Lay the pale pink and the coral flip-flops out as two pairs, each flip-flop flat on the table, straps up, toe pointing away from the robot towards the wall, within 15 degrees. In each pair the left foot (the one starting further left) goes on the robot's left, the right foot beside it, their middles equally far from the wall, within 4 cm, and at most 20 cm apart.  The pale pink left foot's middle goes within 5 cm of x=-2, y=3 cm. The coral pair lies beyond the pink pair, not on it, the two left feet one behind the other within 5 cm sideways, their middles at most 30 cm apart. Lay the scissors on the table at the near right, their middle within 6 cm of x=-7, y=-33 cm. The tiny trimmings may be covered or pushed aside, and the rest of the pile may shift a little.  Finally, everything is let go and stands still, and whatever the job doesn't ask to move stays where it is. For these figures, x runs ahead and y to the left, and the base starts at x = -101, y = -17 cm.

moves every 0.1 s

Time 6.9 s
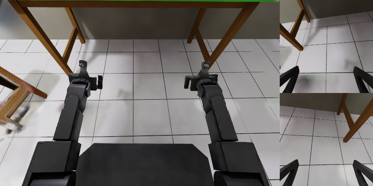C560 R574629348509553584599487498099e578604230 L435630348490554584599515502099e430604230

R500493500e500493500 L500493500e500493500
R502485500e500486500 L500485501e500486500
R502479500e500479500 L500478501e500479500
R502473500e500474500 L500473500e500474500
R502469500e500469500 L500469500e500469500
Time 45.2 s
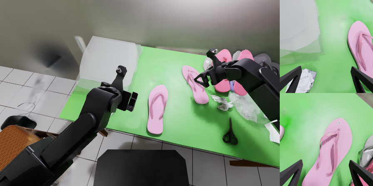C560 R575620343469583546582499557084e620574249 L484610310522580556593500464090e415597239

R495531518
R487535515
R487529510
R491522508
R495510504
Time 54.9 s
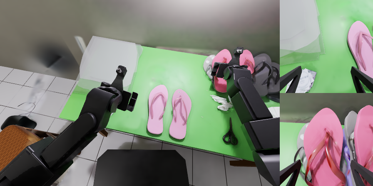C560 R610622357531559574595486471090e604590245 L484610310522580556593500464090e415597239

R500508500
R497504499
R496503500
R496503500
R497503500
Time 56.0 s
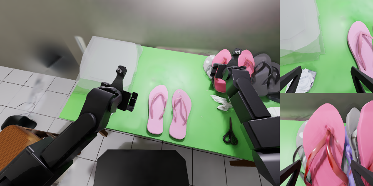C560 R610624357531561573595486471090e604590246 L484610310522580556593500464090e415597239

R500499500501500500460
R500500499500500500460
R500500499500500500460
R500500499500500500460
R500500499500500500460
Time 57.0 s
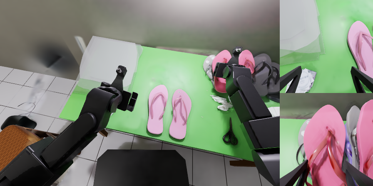C560 R607621356531565570594486470063e603590247 L484610310522580556593500464090e415597239

R450469520501497502490
R433479524499497505490
R426493522496497507490
R431497521495498507490
R438500521494499506490
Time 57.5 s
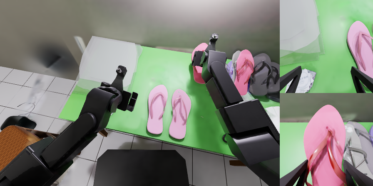C560 R577616365523572565596494473063e588591262 L484610310522580556593500464090e415597239

R440504520493500506490
R439506519492500506490
R438506519493499505490
R444507517494499504490
R449510515494500503490
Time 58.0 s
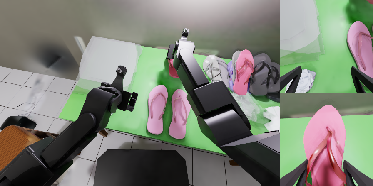C560 R547619374514582556596502474063e569589276 L484610310522580556593500464090e415597239

R466515511496500501490
R480519507
R496514502
R502507500
R502498502
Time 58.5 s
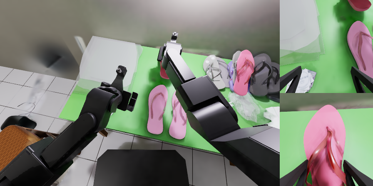C560 R539626375514583553596501474063e561587280 L484610310522580556593500464090e415597239

R501496503
R501496503
R501496502
R501497502
hold
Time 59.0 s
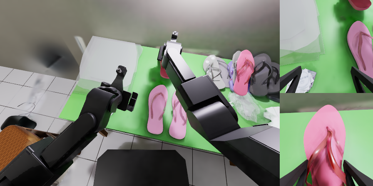C560 R539625376514583554596501474063e561587280 L484610310522580556593500464090e415597239

hold
hold
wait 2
R502509500499499501490
R503518501
R507521499
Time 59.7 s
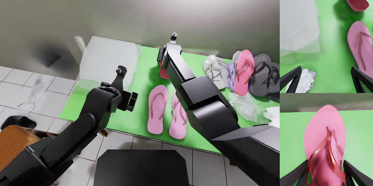C560 R539628377513583555597502475063e561587280 L484610310522580556593500464090e415597239

R505520498
R502510499
R499505498
R497499499
R497499499
R497499500
R497499500
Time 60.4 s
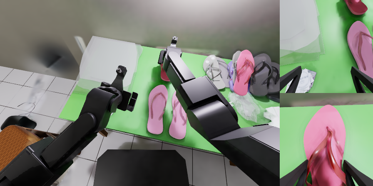C560 R541632377513583554597501475063e561587280 L484610310522580556593500464090e415597239

R498499500
hold
hold
hold
R500499500499500501538
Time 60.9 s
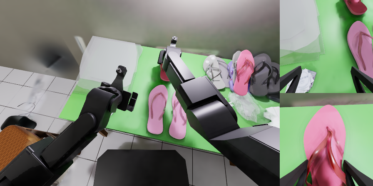C560 R540632377513584553597501475064e561587280 L484610310522580556593500464090e415597239

R500499500499500501538
R500499501500500500534
R500500499500500500513
R500501498
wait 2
R503488498
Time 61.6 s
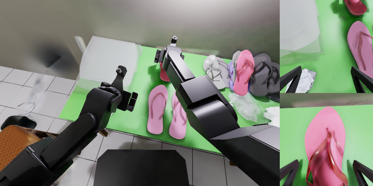C560 R540632377512584553597502475099e561587280 L484610310522580556593500464090e415597239

R506474497
R518452495505499499500
R533441491507500497500
R552449482509500496500
R558460476510499496500
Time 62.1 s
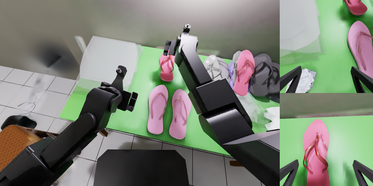C560 R551612371512582556597502476099e573589274 L484610310522580556593500464090e415597239

R565477468510500496500
R567486466510500496500
R568490465510500496500
R568490465510500496500
R568490465510501496500
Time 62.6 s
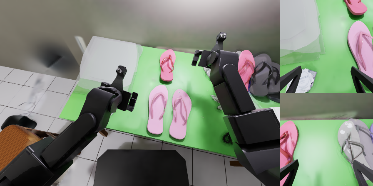C560 R581609355515571568597502477099e596592251 L484610310522580556593500464090e415597239

R568490465510501495500
R567490465509500495500
R568491464508500495500
R569492466507501495500
R569494467506501495500
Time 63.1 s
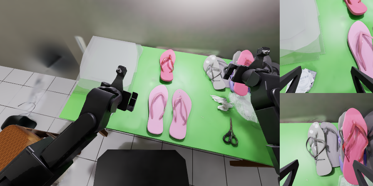C560 R609607341517560578597501477099e612587227 L484610310522580556593500464090e415597239

R562500480504501496500
R559509491501501496500
R541517507
R528519514498503498500e500500517
R512509514e496503515
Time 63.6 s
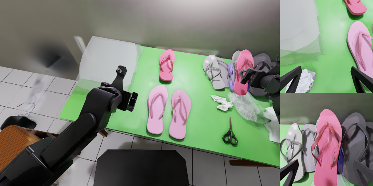C560 R630610339520555581597498477099e619581222 L484610310522580556593500464090e415597239

R503504506
R499505499
R500505499
R500505499
R499504499
R499503499
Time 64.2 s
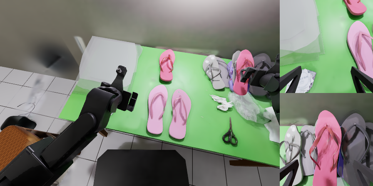C560 R631611340520555581597499477099e618582224 L484610310522580556593500464090e415597239

R498502499
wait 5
R503508509501499501500
R505515519502498502500
R509520526
R509515529501501502500
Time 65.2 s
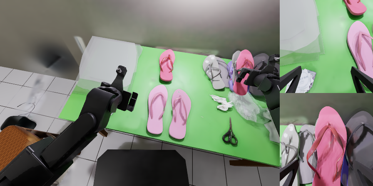C560 R632617347517554582598500480099e618582230 L484610310522580556593500464090e415597239

R507512524
R507510517
R505505509
R503499505
R501495504
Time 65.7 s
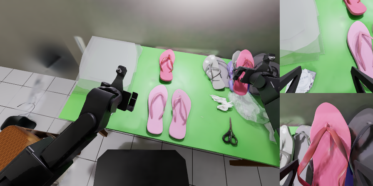C560 R634622352517555582598501479099e616582236 L484610310522580556593500464090e415597239

R500494504
R500494504
R500494504
R500495503
R500497502
R500498501
R500498501
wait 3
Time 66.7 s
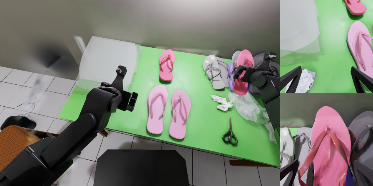C560 R634621353517554582598501479099e616582237 L484610310522580556593500464090e415597239

R500499500500500500460
R500499500500500500460
R500499500500500500460
R500499500500500500460
R500499500500500500460
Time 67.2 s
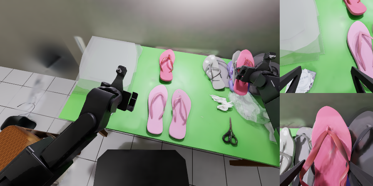C560 R634621353517554582598501479072e616582237 L484610310522580556593500464090e415597239

R500499500500500500460
hold
R500488500
R499476500
R485470505500499500490
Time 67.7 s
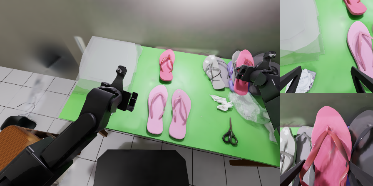C560 R632619352517557580598501478072e616583238 L484610310522580556593500464090e415597239

R472464510500498500490
R453473517497497500490
R435482523495495501490
R424493525493493503490
R428497522492494502490
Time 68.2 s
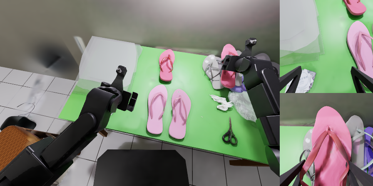C560 R609614359514568572598500481072e609585248 L484610310522580556593500464090e415597239

R435498521491495502490
R434498521490495502490
R436502521490496502490
R437508520489496502490
R447521515490497501490
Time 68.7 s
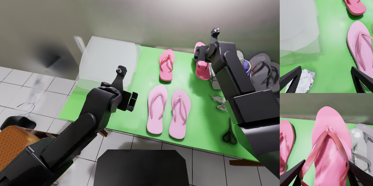C560 R577615369507580560599500488072e595586265 L484610310522580556593500464090e415597239

R456528514492498501490
R477534505493499500490
R493534501495500500490
R505521498497501499490e494503499
R505510498
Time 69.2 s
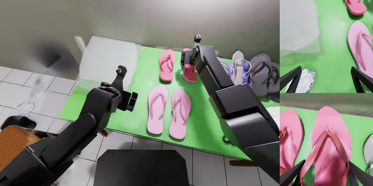C560 R568627372507584554600498491072e586587271 L484610310522580556593500464090e415597239

R500502499
R501502498
R503502498
R503502498
R503502498
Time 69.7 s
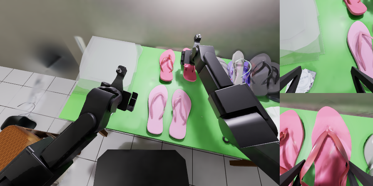C560 R568626373506584554599499490072e585587271 L484610310522580556593500464090e415597239

R502501499
R502501498
R502501499
R501501499
R501501499
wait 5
R501510500
R501520500499501500490
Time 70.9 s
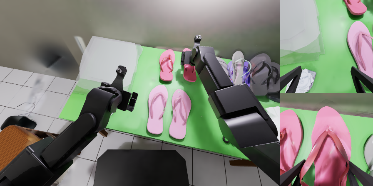C560 R569628373507583555599499490072e585587271 L484610310522580556593500464090e415597239

R500525498497502501490
R496521498
R493510500
R494502501
R495499502
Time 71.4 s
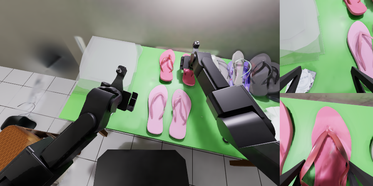C560 R570636372508585552599499488072e584588272 L484610310522580556593500464090e415597239

R494498502
R494498502
R494497502
R495498502
R497498501
R499498501
R499498501
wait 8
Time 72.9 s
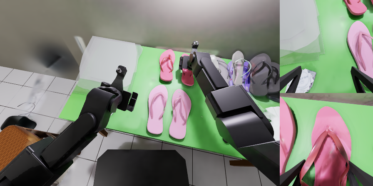C560 R568636372507585552599499488072e583588272 L484610310522580556593500464090e415597239

R500498501501499500520
R500498501501499500520
R501499500500500500519
hold
hold
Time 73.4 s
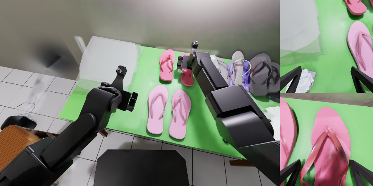C560 R568636372506585553599500489090e584588271 L484610310522580556593500464090e415597239

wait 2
R501488492
R500477485
R503458474505499499500
R511449463506500497500
R523448455510499497500
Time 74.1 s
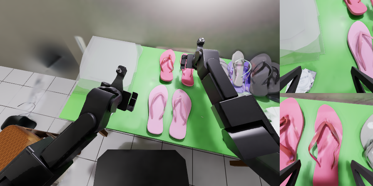C560 R568622360506584553599500488090e589591261 L484610310522580556593500464090e415597239

R529448455513499498500
R537460453511500498500
R538469456510499498500
R531478465507499498500
R525483473504500498500
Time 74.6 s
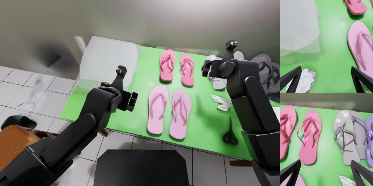C560 R584607341507576565599500488090e604592240 L484610310522580556593500464090e415597239

R512489486503500498500
R506494493
R502498496
R502499497
R502499497
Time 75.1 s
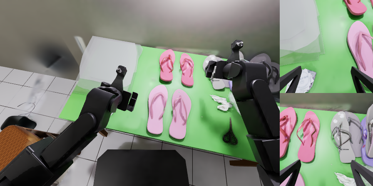C560 R585605339508574566599500489090e605591237 L484610310522580556593500464090e415597239

R503500497
R503500498
hold
hold
hold
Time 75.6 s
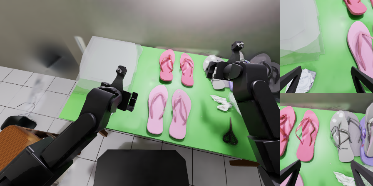C560 R585606339508574566599499489090e606591236 L484610310522580556593500464090e415597239

hold
hold
hold
hold
hold
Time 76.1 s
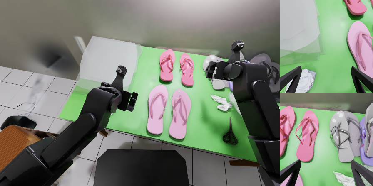C560 R586605339508574566599499489090e606591236 L484610310522580556593500464090e415597239

hold
hold
hold
hold
hold
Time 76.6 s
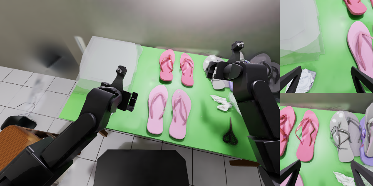C560 R586606339508574566599499488090e606591236 L484610310522580556593500464090e415597239

done
